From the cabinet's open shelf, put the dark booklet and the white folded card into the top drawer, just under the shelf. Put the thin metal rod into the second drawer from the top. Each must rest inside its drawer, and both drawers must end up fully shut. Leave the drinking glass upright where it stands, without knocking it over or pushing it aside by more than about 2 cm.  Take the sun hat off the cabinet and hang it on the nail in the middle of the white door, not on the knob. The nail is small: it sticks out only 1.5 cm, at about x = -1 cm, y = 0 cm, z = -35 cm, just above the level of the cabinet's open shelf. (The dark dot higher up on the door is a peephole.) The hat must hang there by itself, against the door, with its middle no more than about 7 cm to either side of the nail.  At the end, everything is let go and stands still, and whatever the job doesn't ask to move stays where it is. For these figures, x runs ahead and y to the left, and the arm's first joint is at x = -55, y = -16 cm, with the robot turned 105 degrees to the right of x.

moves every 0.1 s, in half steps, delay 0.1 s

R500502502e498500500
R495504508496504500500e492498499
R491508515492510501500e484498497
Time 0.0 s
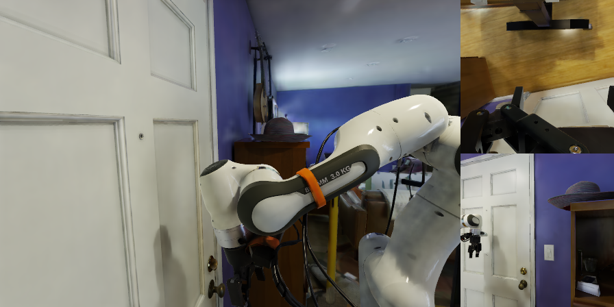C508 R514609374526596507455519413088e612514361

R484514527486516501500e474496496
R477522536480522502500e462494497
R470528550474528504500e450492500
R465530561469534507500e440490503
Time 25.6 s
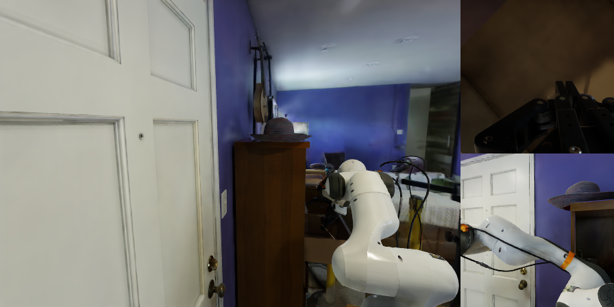C508 R635669569470592525585514552006e615564448

R520602528495512488495
R518588528499510490495
R518572530501508490495
R516566529501508490495
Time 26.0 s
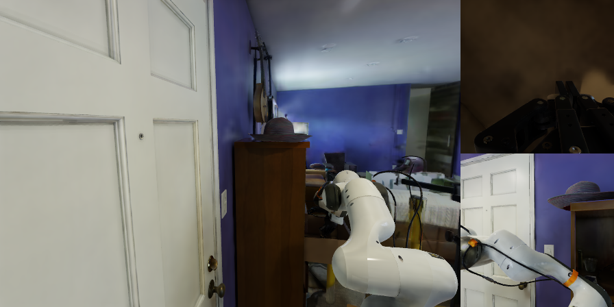C508 R635682569473593524586513549006e614573452

R514546527501506492495
R514532523501506492495
R514524519501506492520
R515520515501506492520
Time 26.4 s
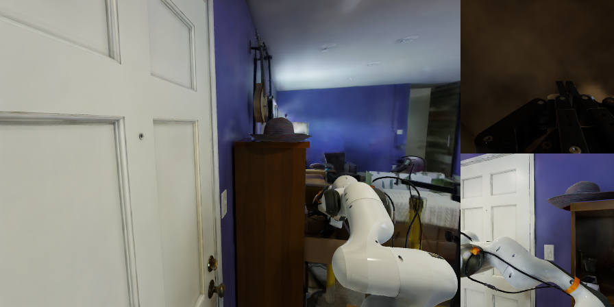C508 R635686571473593524587513549007e614578453

R515518513501504492518
R515516513501506492509
R513514513501504494500
R507510509
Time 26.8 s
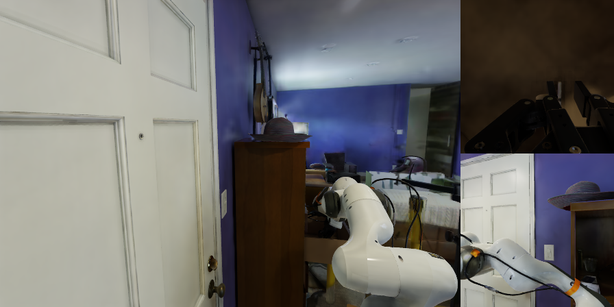C508 R636687572475594524587511547025e614580453

R503504506
hold
hold
hold
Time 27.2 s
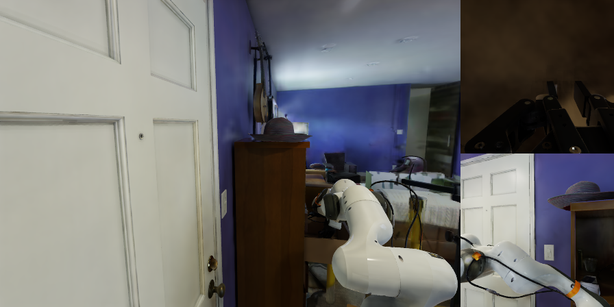C508 R637688573477594525588510547025e614582453

hold
R498498496
R498500496
R498500496
R498500496
R498500496
R498500496
R498500496
R498500496
R498500496
R498500496
R498500496
R498498496
hold
hold
R498496498
R498496498
R500496498
R500496500
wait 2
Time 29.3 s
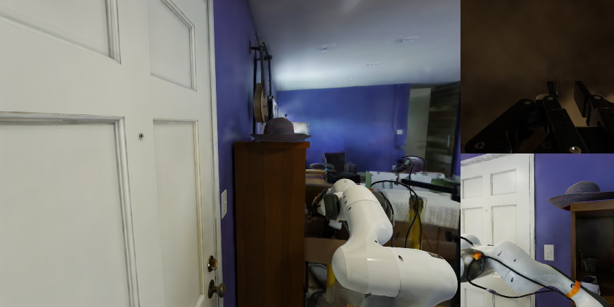C508 R637688573477594525588510547025e614582453

hold
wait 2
R504460480510490501500
R509418463522478504500
R513380447532470507500
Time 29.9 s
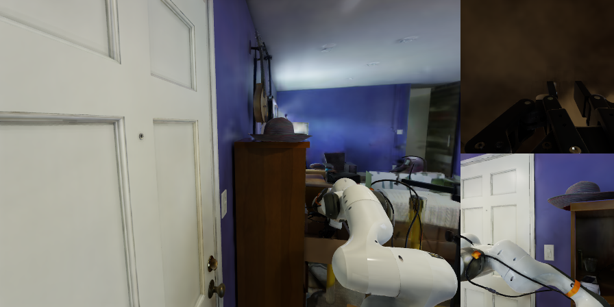C508 R638686572476593527586508550025e616576451

R514356433537464509500
R513348423538462507500
R509352416538462505500
R517372413540466501500
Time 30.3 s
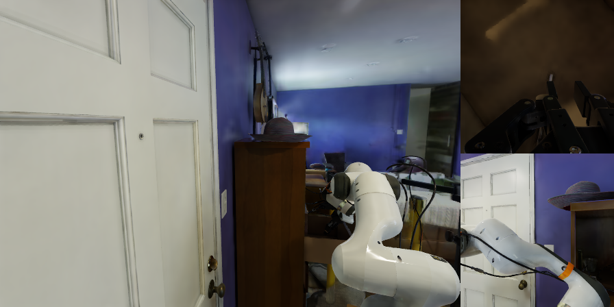C508 R641664565465586538575501566025e621557443

R530390410542468498500
R554422408545476492500
R576446406547482486500
R594470408548488482500
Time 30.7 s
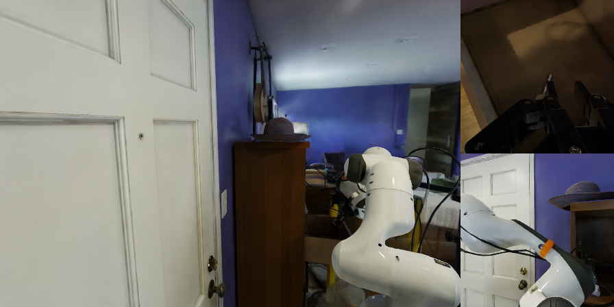C508 R648649553459576550564485575025e627542430

R604484408548492478500
R610492413548494478500
R612492415548494476500
R600514436546490476500
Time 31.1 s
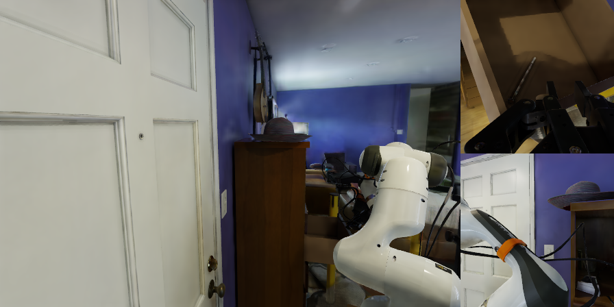C508 R663647539462565566558461572025e633537419

R586534455546486476500
R552574496538478477500
R527612532532474477500
R485618561526474480505
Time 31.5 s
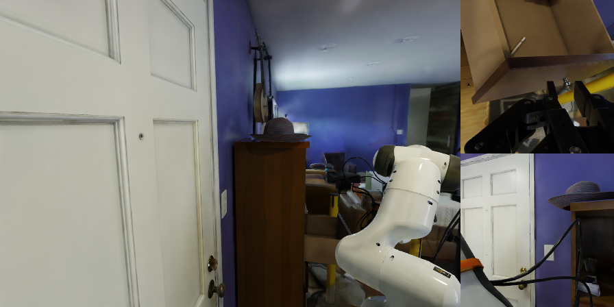C508 R672653531462557573544442568025e640539416

R455606578523474484505
R427570580521480490500
R411540575519484492500
R396518569517486493500
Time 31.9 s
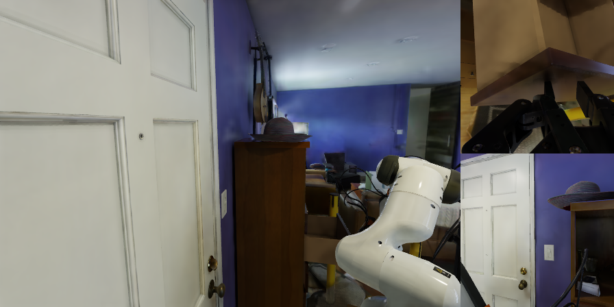C508 R661665538455552573531433567031e645548421

R380512564515486493500
R373512559511486493500
R369514553510486495500
R367516551510486495500
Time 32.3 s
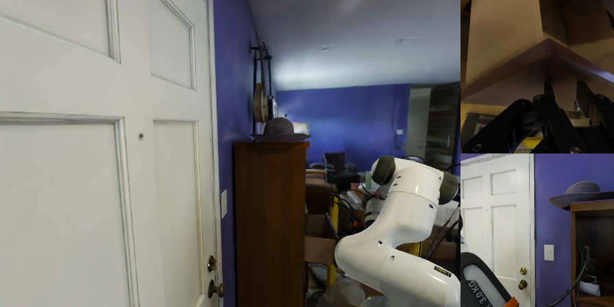C508 R642664545449548572523428565031e642549424

R369516549510488495500
R378516546508490495500
R386518545506492495500
R402518540504496496500
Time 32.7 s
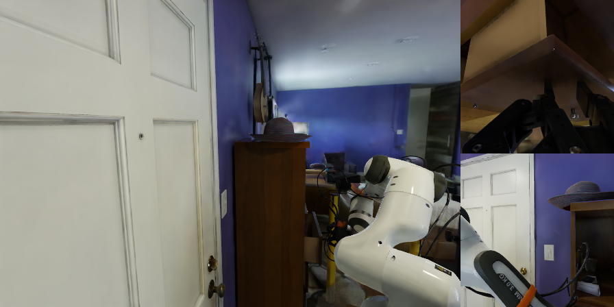C508 R622664549444546569516424563031e638549428

R417518537
R437518533
R449518528
R464518525
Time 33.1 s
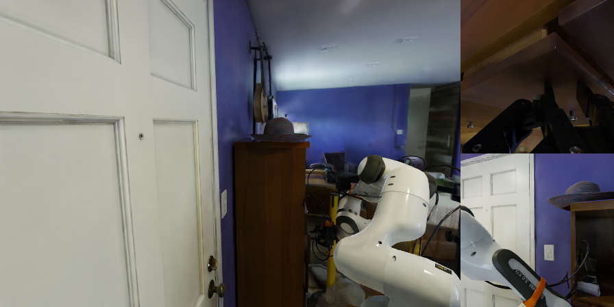C508 R609664552443545569515423562031e635550431

R470518524
R482518521
R488518519
R488518519
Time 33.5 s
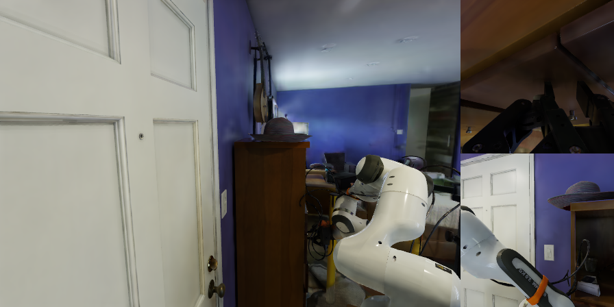C508 R607664553444545569515423562031e634550432

R488518519
R486518519
R487516517
R487516517
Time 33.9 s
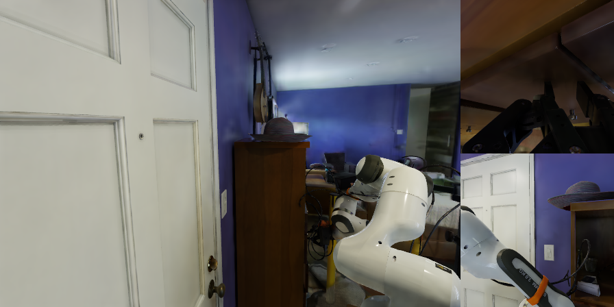C508 R607664553444545570515423562031e634550432

R487516517
R524500528
R559482537
R581458559500502498500
R600438575502506498500
R591422590502510498506
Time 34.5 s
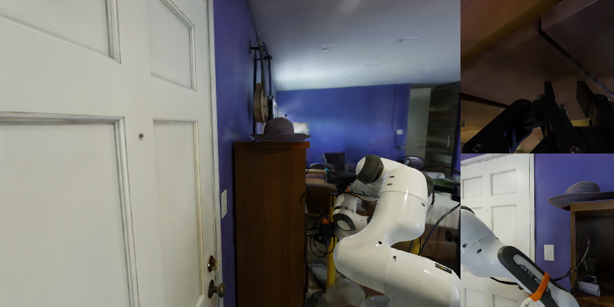C508 R613660558445546570513422561031e634550432

R572414596502510496506
R550412603502510496508
R535412605501510494500
R515438586499510494500
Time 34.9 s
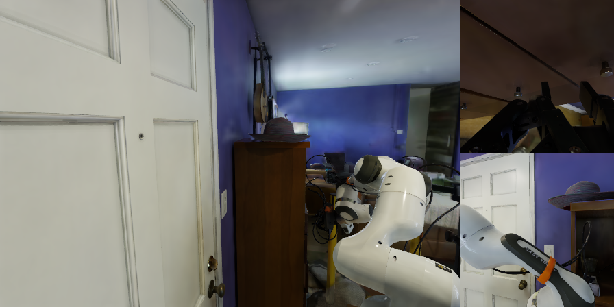C508 R620646571447543573514420558040e632550433

R500464568496508496500
R490488549496508498495
R487502539496506498495
R501508530496508498500
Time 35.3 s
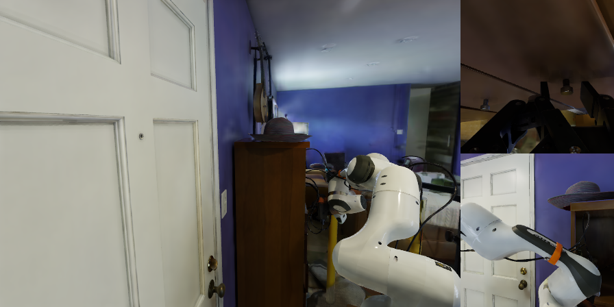C508 R614640578448544574513419557035e628550436

R516510525496508498500
R516510521496506502500
R516510521496506502500
R516510521498506502500
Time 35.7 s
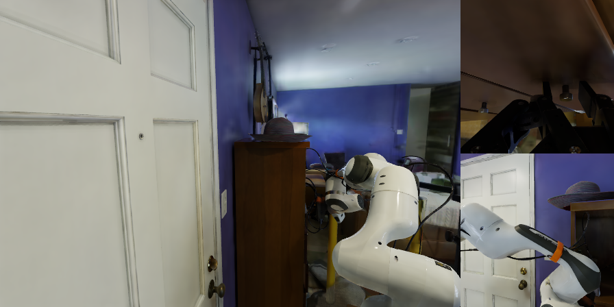C508 R614640579449545574513419558035e627550436

R516510521
R517508517
R515508513
R513506507
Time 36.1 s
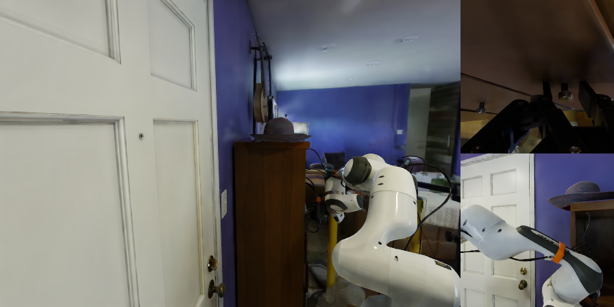C508 R614640581450545574515420558035e626551437

R510502503
R508500499
R504498496
R500498496
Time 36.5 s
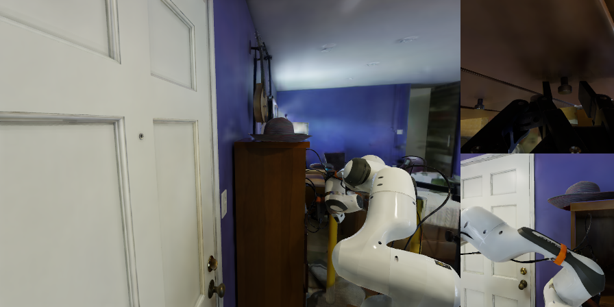C508 R616641582451545575515420558035e627552438

R498498496
R498498496
R498498496
R498498496
R498498496
R498498496
R498498496
R498498496
R498498496
R498498496
R498498496
R498498496
R498498496498500500465
R498498496498500500465
R498498496498500500468
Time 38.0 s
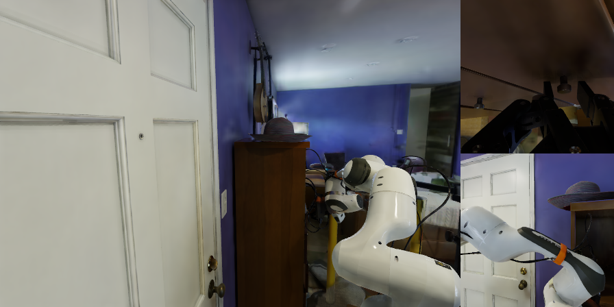C508 R616641582451545575515420558022e627552438

R500500496500500500478
R500500498500500500485
R500500498500500500485
R500500498500500500485
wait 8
R517500493
R535500489
R570500480
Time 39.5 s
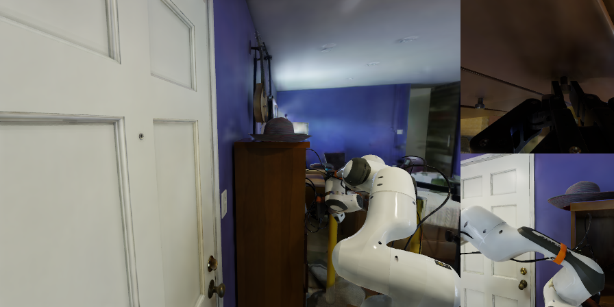C508 R616641582451545575515420558015e627552438

R603500473
R629498465
R642498462
R644498462
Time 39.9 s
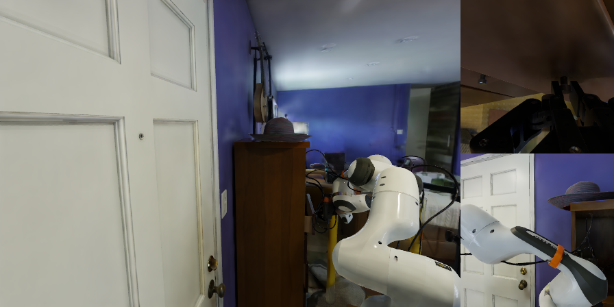C508 R631641578453546575515420558015e631552435

R638498463
R629498465
R625498466500494504490
R613498469500492504490
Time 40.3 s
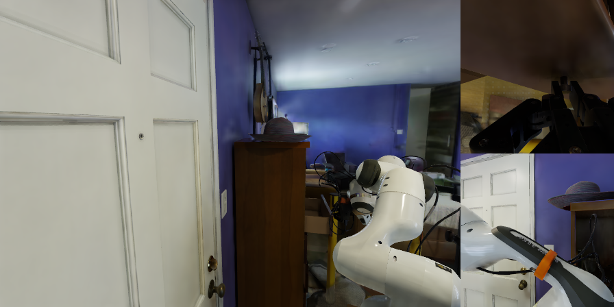C508 R652641573455546576515420558015e637553432

R605498471502492504490
R580498477502492504490
R560498483502492504490
R533498489502492504490
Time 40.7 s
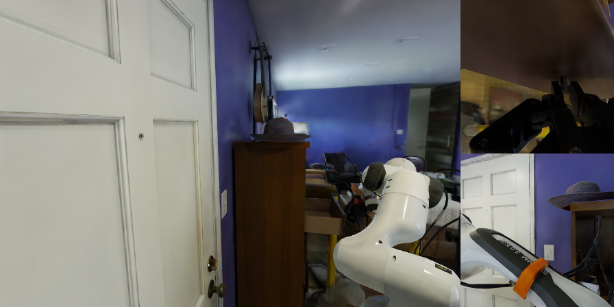C508 R665641570455546576515420558015e641555431

R517498493500492504490
R508498495500492504490
R506498497500492504490
R506498497500492504490
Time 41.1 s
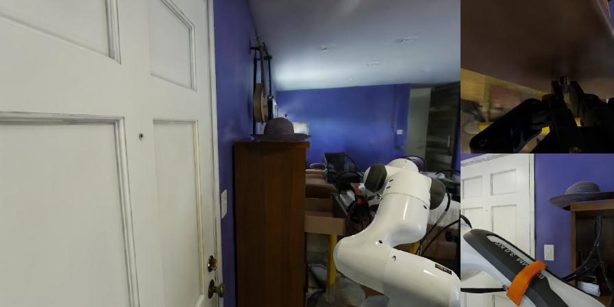C508 R667641569455546576515420558015e642556431

R506498497502492504490
R506498497502492504490
R506498497502492504490
R506498497502492504520
R506498497502492504520
R506498497502492504520
R506498499500494504511
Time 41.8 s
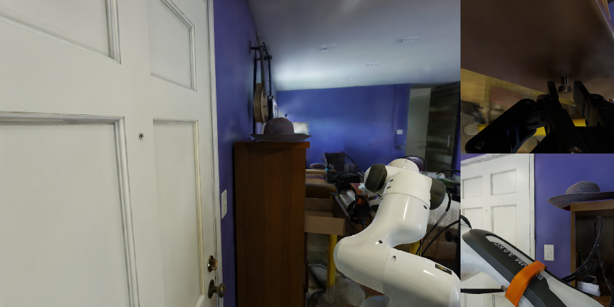C508 R667641568453546575515420558034e642556430

R503500506
R499500512
R497504514
R499508512
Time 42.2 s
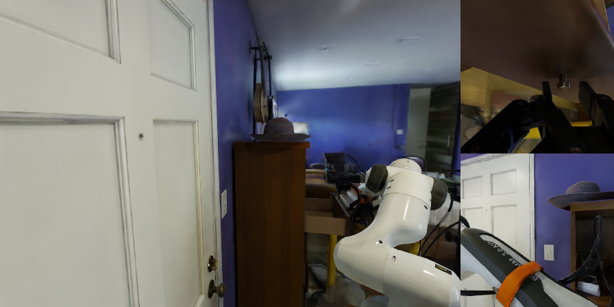C508 R667640568451545574515420559035e643557430

R499510510
R501508506
R504504504
R504500500
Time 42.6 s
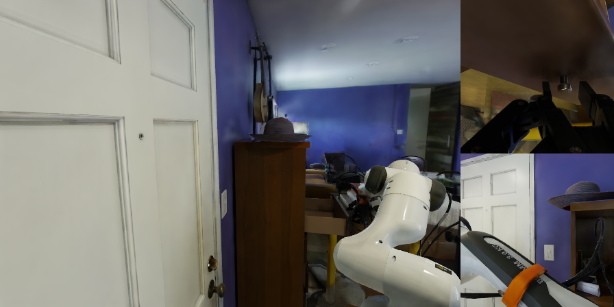C508 R667641569451545574515420559035e643558431

R506478458499510508500
R505458416497518516500
R501436376496524522500
R491418347494528526500
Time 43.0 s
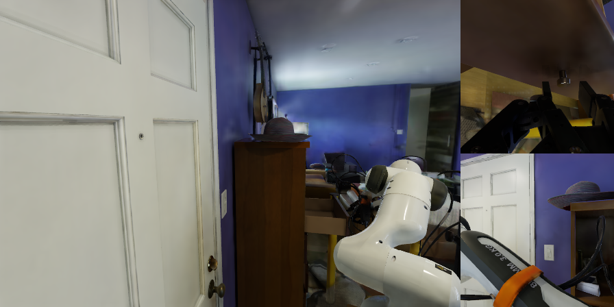C508 R670639565453543577524422558035e642553427

R463398340490520523505
R437388342488510521505
R410382360484498519509
R392382378483490515505
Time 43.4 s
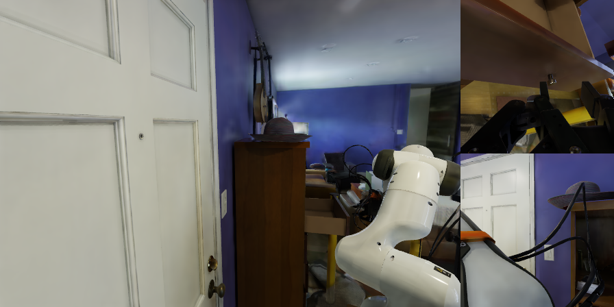C508 R669624548453540579536427558041e638538416

R371398413479478508507
R357416440478466500500
R352444475478460494500
R353466504481456488500
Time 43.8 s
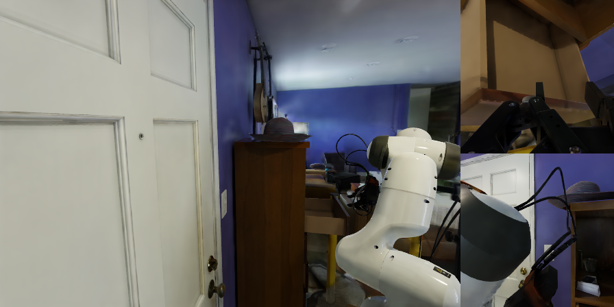C508 R652608541441545567528434569048e629528410

R361484530485454487500
R372490547487452485500
R380492560489452487500
R388496567491452487500
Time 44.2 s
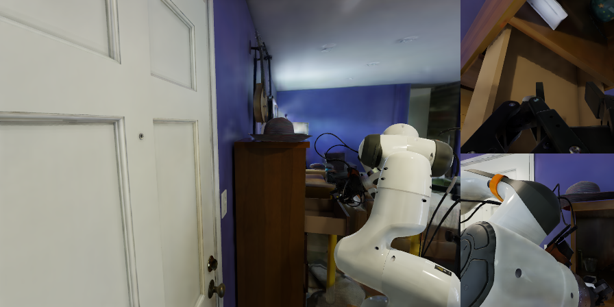C508 R634605545432554550508438578048e625528413

R392498571491452487500
R391498573491450489500
R400498568493454489500
R408500562495458492500
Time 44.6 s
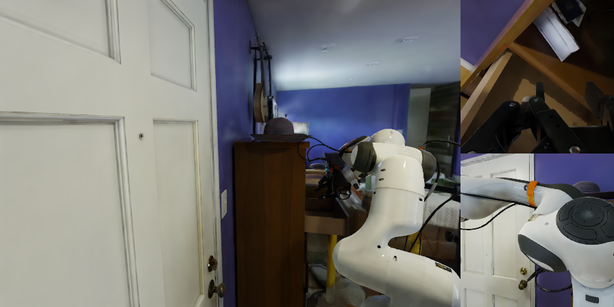C508 R614604554428564525479445581048e625537425

R417502553497462494500
R422504548499464494500
R428504540501468494500
R433504536502470496500
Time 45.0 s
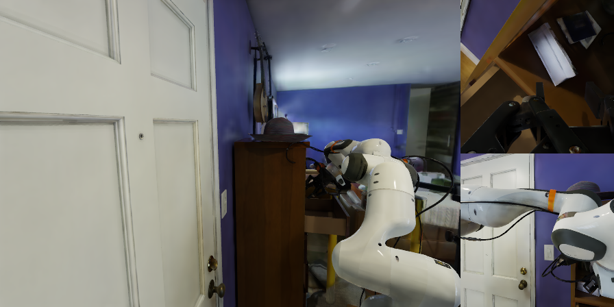C508 R602606560429570510461449577048e622548437

R447500530502478498500
R462496525502482500500
R481492516504490502500
R491488511504494502500
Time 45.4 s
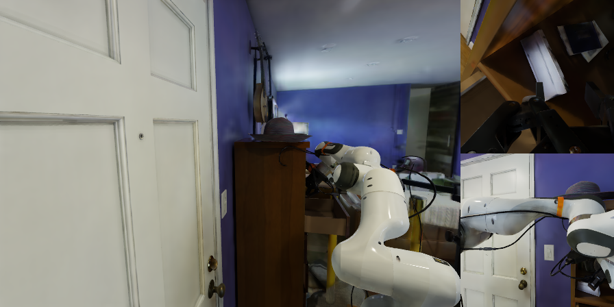C508 R595608563431572503453451573048e620556443

R498486506504496504500
R498484502504496504500
R494484501504496504500
R492486501
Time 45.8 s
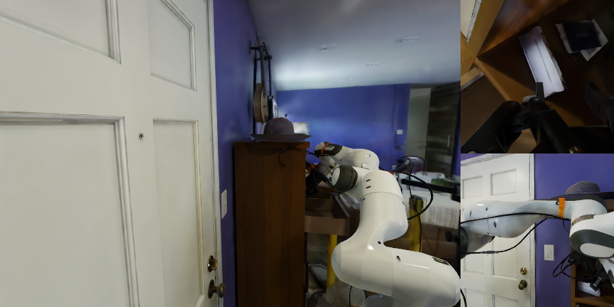C508 R595608564431572503452451573048e619559445

R492488501
R492490501
R496496500
hold
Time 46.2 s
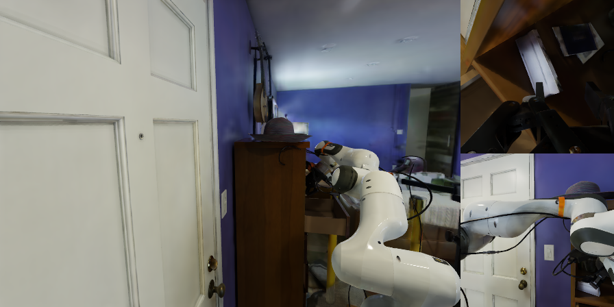C508 R594607564430571503452450572048e619559445

hold
hold
hold
hold
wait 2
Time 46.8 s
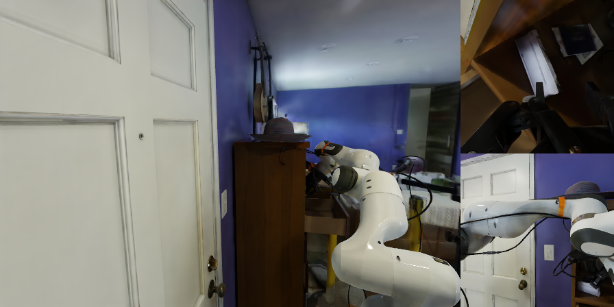C508 R594606564429571503452449572048e619559445

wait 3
R490512495498498498500
R483526491499496494500
R477538486499494490500
R473546484499492486500
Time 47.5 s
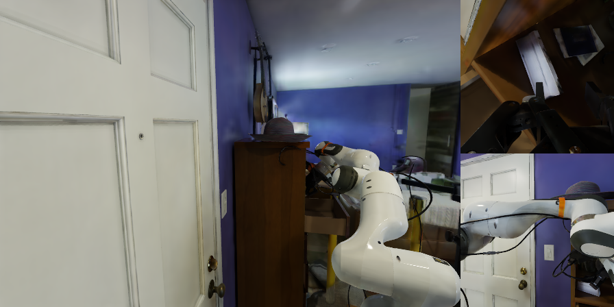C508 R593608563429571501451449571048e619559445

R479544488499494486500
R483538491501496486500
R490532495501500488500
R496530498501502488500
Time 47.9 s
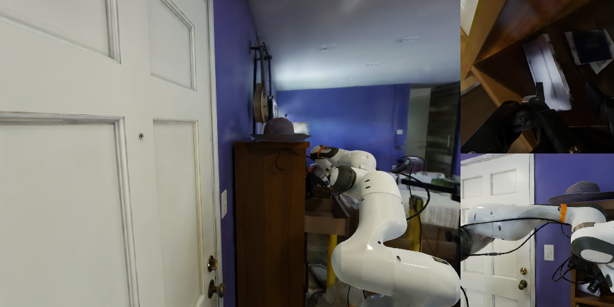C508 R589614562431572498447451569048e618559446

R500522498501502490500
R504514498501502490500
R506508499503502490460
R506504499503502490460
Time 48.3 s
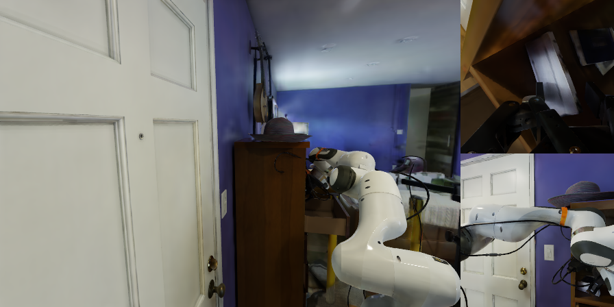C508 R588617562431572498447452569045e618559445

R506504499503502490460
R506504499501502490466
R506508495501502490475
R504512494499500494484
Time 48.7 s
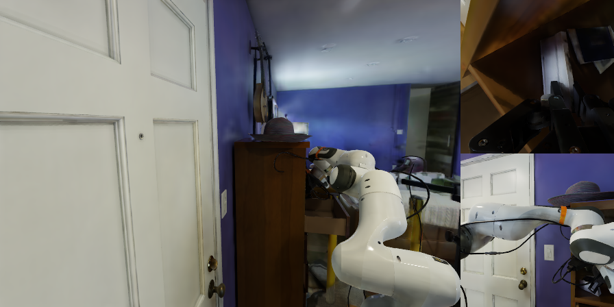C508 R588616563433574499446452569014e617558445

R504510496498500496487
R504510496498500498488
R504510498500500498488
R504508500500500498489
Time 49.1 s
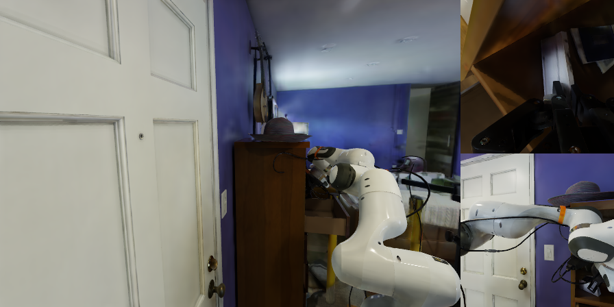C508 R588616562434575499446453569012e617556444

R502508500
R502508500
R502508500
R502508500
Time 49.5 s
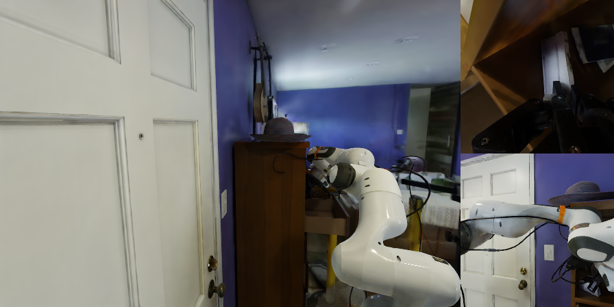C508 R589616562434575500445453569012e617555444

R502508500
R502508500
R502508500
R502508500
R502508500
R502508500
R502508500
R502508500
R502498500
R504488500
R510480501
R518472502
R530466503
R538462503
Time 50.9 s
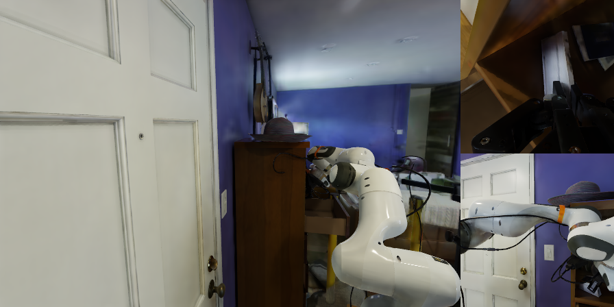C508 R591616562436577500445454570012e617555444

R530464505
R517470507499498508490
R505478508499498508490
R499482510499498508490
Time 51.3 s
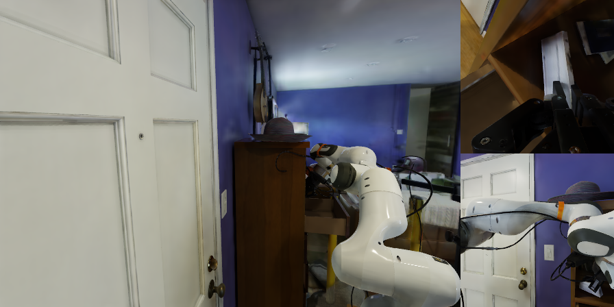C508 R595613561437578500444455569012e617555444

R497484510499498508490
R497484510499498508490
R499482514501500506490
R500476520504502504490
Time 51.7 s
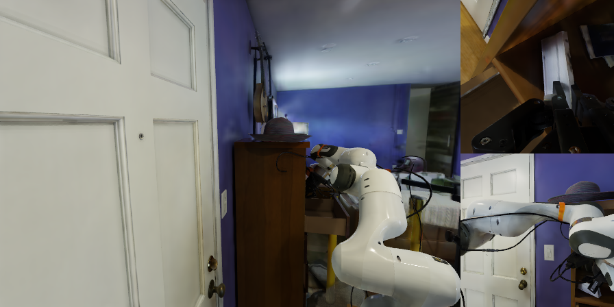C508 R594615560435576496443456570012e618557445

R504468522506504502490
R506464521506504501490
R507466515504504500490
R505476508
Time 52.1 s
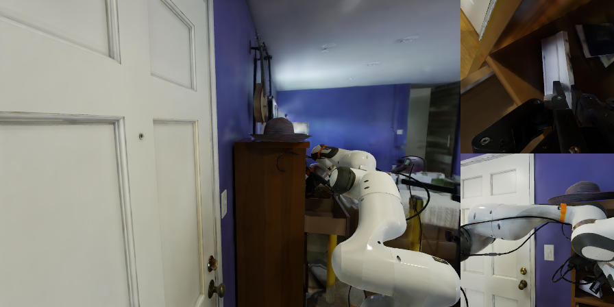C508 R594612562434575498445454569012e618560446

R504490504
hold
R498508500
R498508498
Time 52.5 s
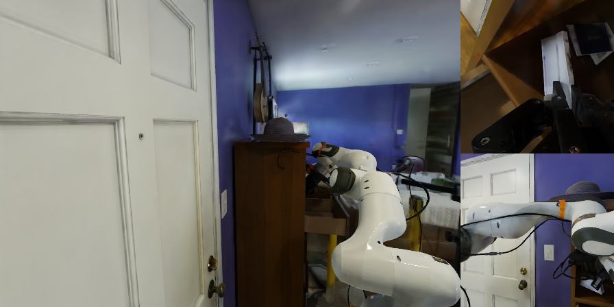C508 R595611563434575499445453570012e618561446

R498504498
hold
hold
hold
